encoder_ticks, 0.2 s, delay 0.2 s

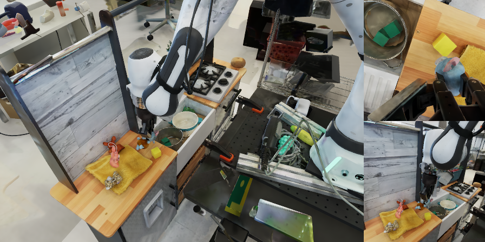R joints 15 46 2 -111 -3 159 -5, 570 185 216, 1 2 -100, -41 91 1, 22. Camera 103 625 926, 41 -57 -71, -81 -59 0
2220,2577,2074,783,2017,3854,1991,22

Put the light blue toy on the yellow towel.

2219,2636,2108,889,1944,3792,1827,0
